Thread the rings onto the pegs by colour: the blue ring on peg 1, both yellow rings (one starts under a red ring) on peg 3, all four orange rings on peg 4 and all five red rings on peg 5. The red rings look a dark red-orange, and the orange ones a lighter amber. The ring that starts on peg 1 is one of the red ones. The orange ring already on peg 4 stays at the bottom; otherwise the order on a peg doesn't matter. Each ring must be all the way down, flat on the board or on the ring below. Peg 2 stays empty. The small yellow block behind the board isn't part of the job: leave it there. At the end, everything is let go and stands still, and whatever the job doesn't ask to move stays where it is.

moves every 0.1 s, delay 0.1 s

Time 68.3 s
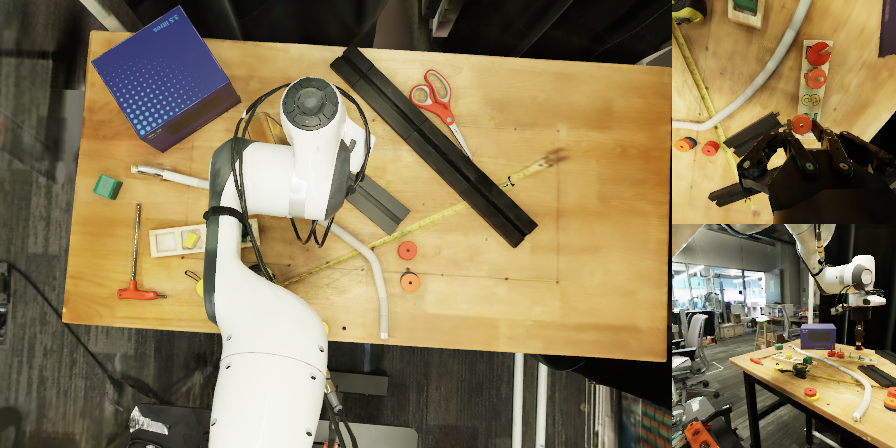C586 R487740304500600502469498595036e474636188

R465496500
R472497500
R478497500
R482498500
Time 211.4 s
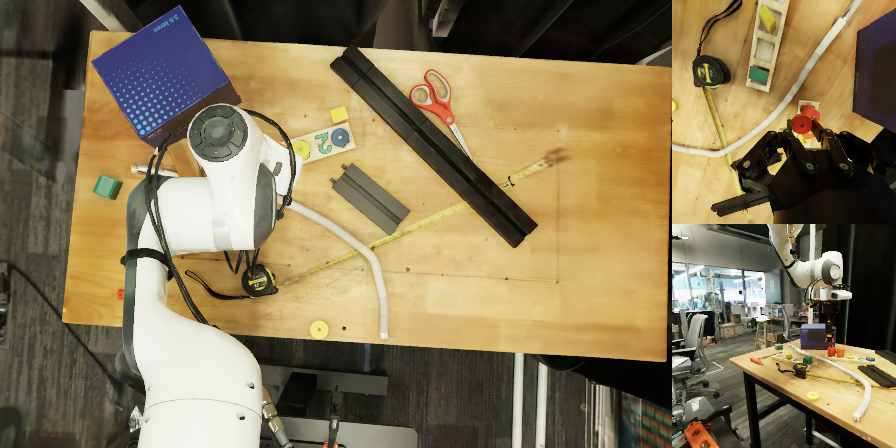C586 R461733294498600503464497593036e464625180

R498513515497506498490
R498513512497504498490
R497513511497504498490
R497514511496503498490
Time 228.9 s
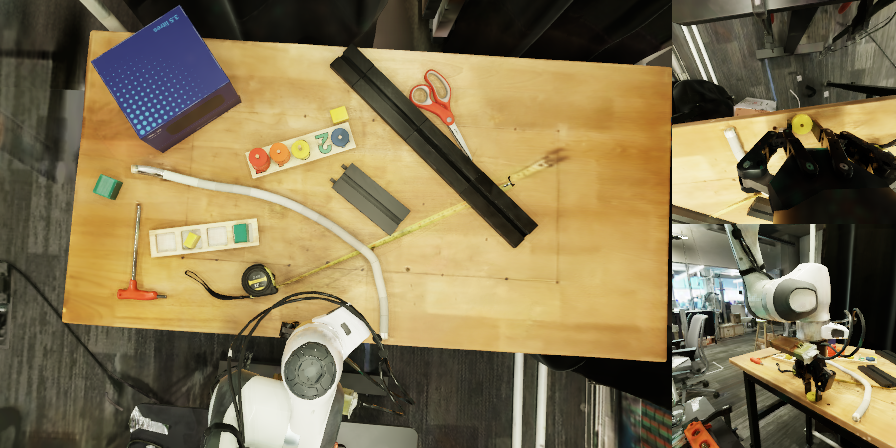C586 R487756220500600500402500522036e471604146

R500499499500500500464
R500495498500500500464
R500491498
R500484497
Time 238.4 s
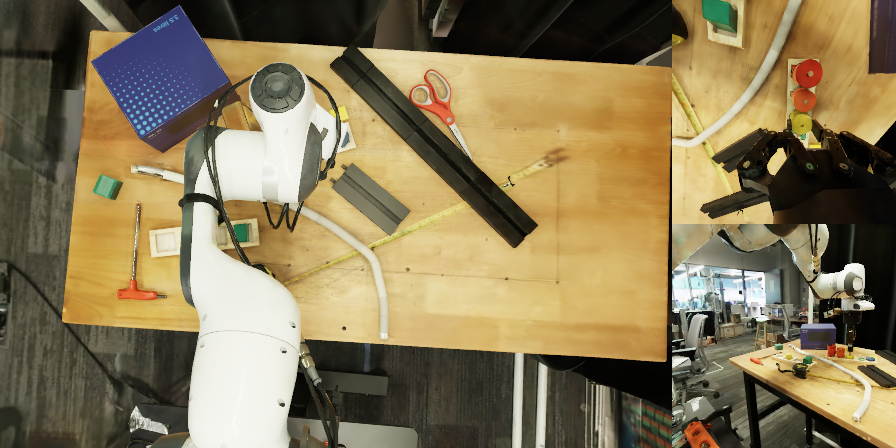C586 R478745308500600500470500596036e469643193

R500502501
R500501501
R500501501
hold
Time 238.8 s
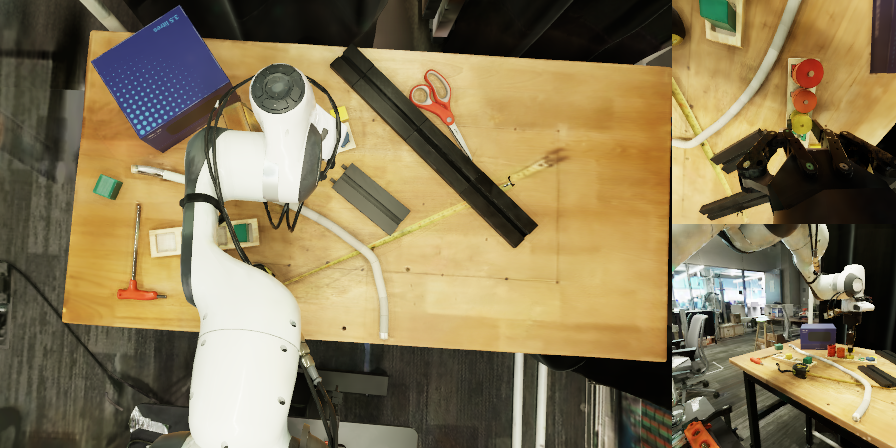C586 R479746308500600500470500596036e469644193

hold
R500501501
hold
R500501501
hold
R500502501
R500503501
R500504501
R500505501
R500506501
R500508501
R500510501
R500513501
R500515501
R500518501
R500519501
R500520500
R500513500
R500504500
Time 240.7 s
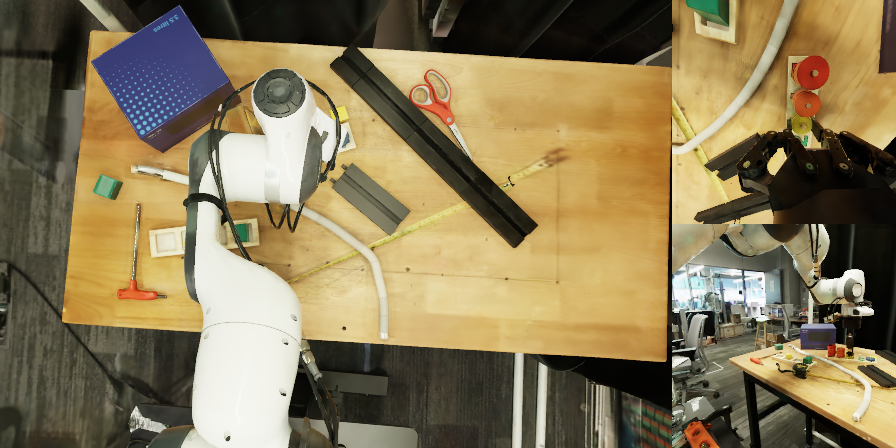C586 R479750308500600500470500595036e469646194

hold
hold
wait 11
R500500500500500500524
R500498500500500500524
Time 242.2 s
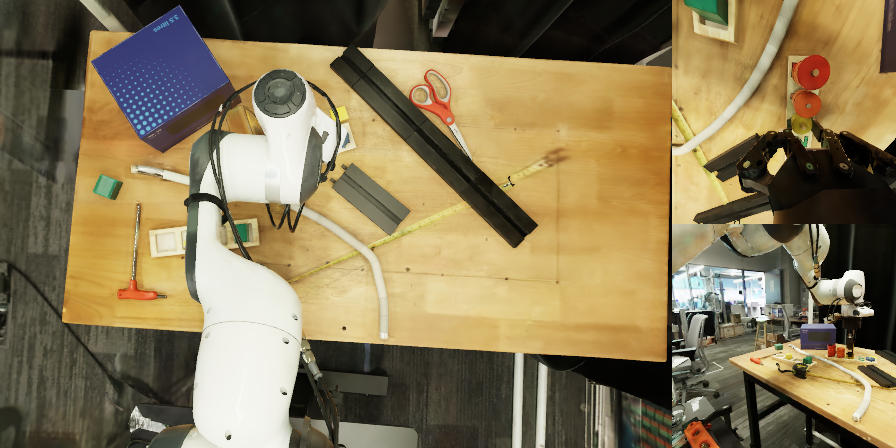C586 R479751308500600500470500596036e469646194

R500484500500500500524
R500470500500500500524
R506453493500500500516
R512439484499500500506
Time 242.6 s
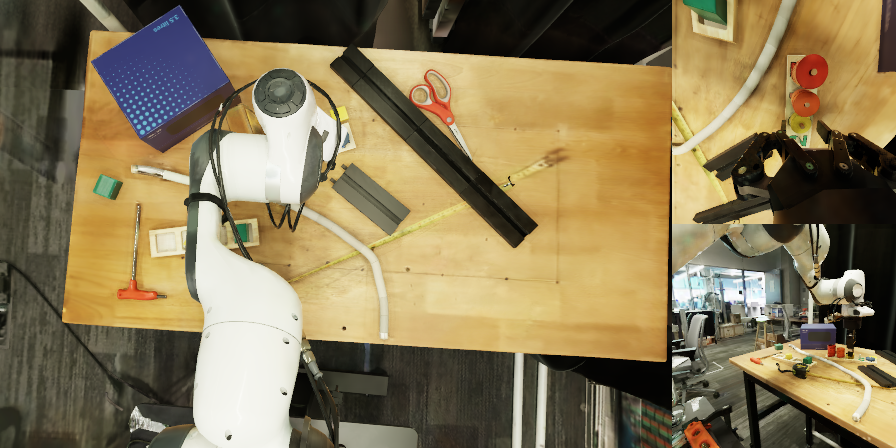C586 R479749309500600501470499596057e470645194

R522435468
R529438454
R528452449497499500500
R523465449496498500500
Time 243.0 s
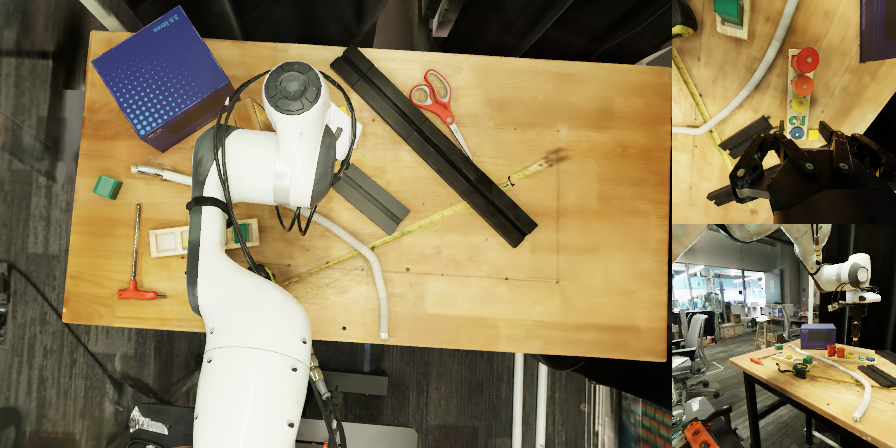C586 R485735307500600503472497596060e471638190

R516476454496498500500
R511482461497498500500
R508484467
R506485474
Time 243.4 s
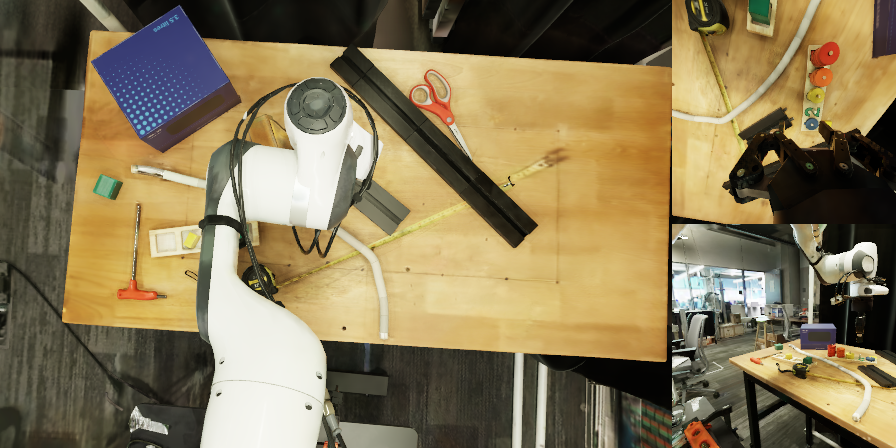C586 R491731298500600501471499596060e473630184

R506486478
R506488480
R507489480
R508489480
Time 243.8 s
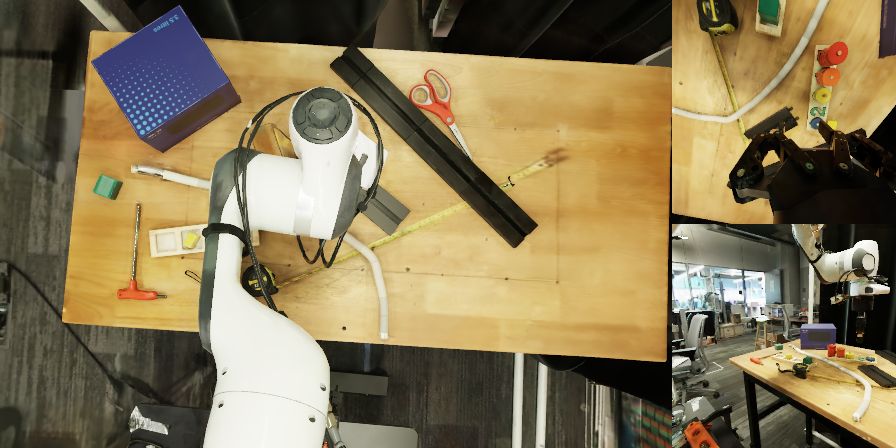C586 R492730295500600500471500596060e474627182

R508489480
R506488482
R504487484
R503487486
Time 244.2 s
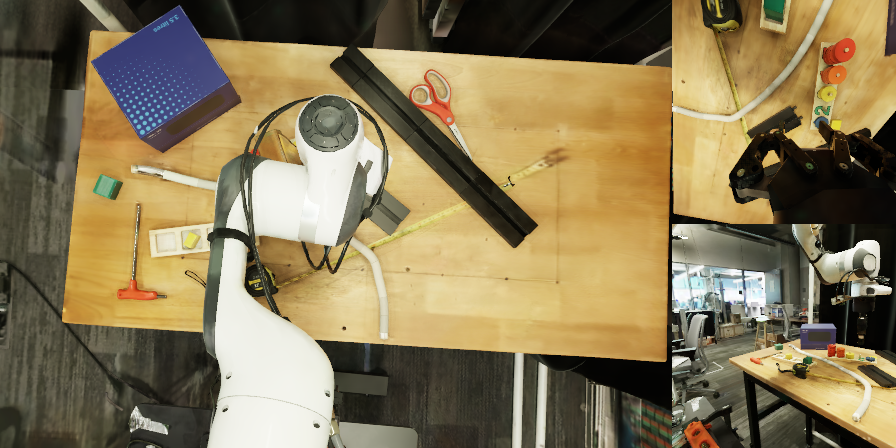C586 R494731293500600500471500596060e474626181

R502487487
R502487488
R501488489
R500491492
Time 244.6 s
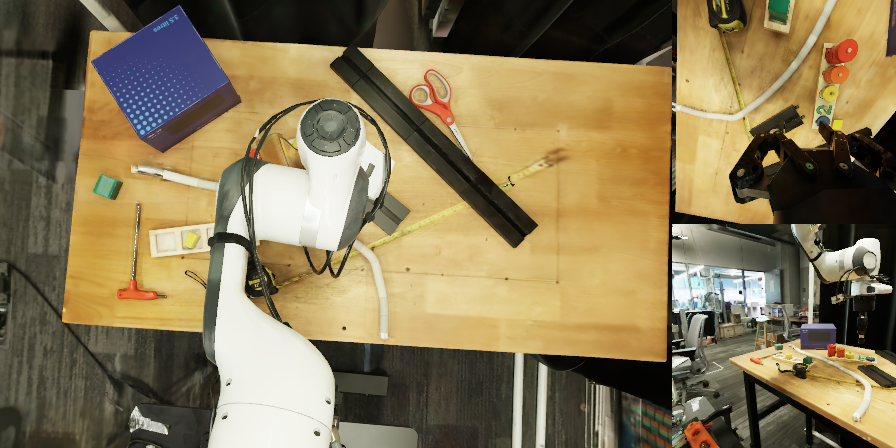C586 R495729291500600500470500595060e474625179

R499496495
R498500498
R498502500
R499503502
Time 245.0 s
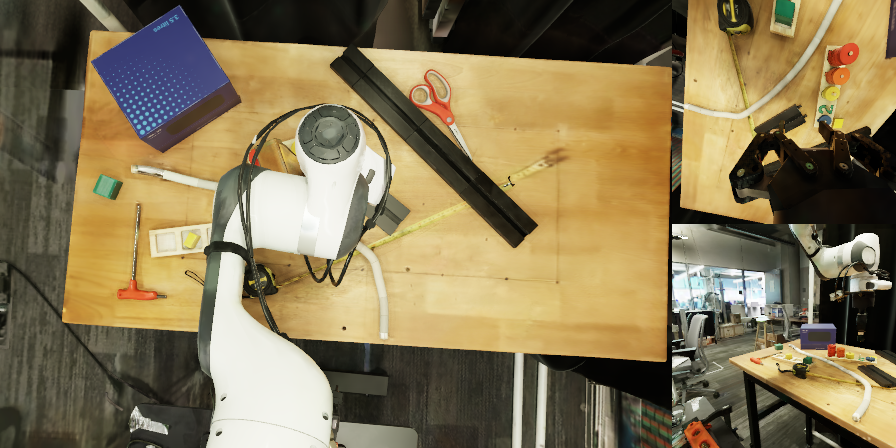C586 R495727289500600500470500595060e474622177

R500502503
R501501504
R501501504
R501501504
R500501504
R500501504
R500501504
R500501504
R500501503
R500501503
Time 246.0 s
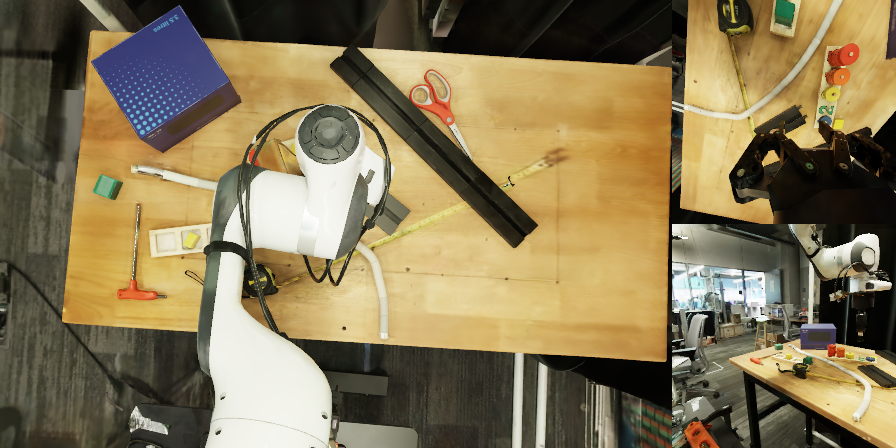C586 R494727289500600500470500595060e473623177

hold
hold
hold
hold
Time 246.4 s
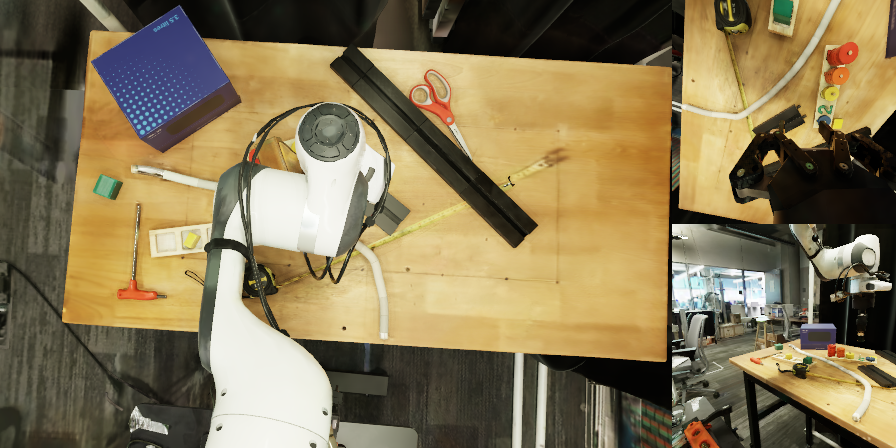C586 R495728290500600500470500595060e473623178

hold
hold
hold
hold
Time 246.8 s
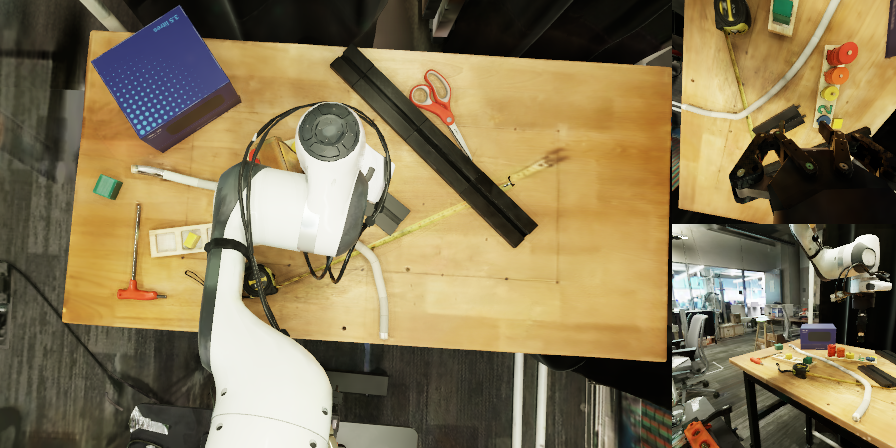C586 R495728290500600500470500595060e474623178

hold
hold
hold
hold
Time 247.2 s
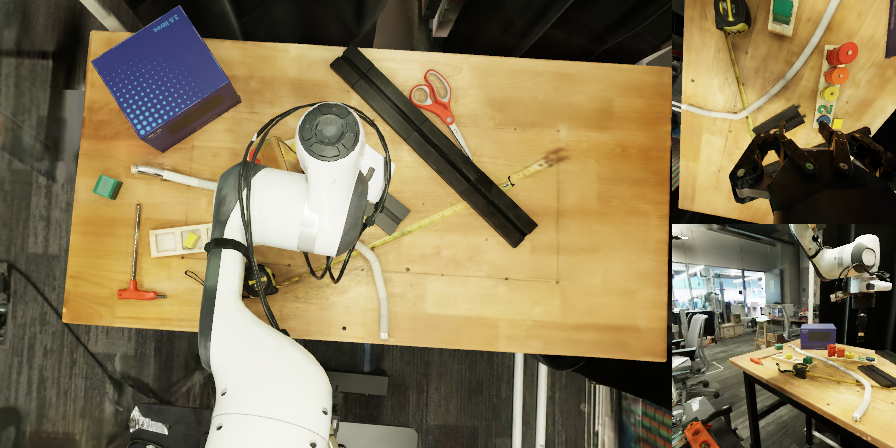C586 R495728290500600500470500595060e474623178

hold
hold
hold
hold
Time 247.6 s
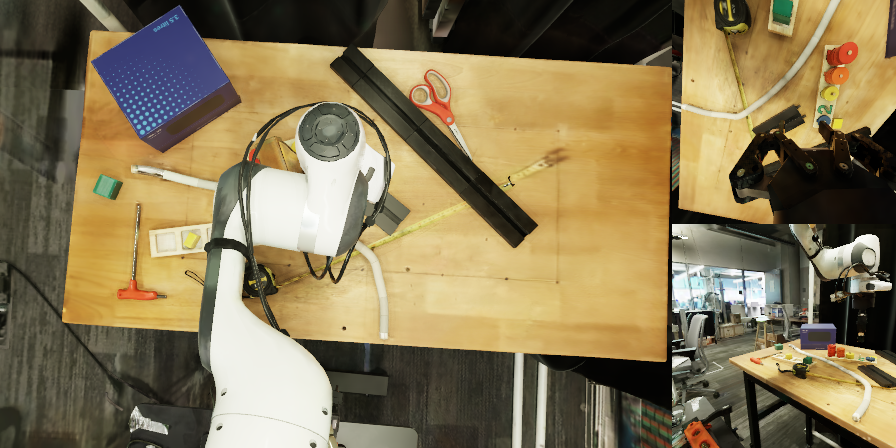C586 R495728290500600500470500595060e474623178

done
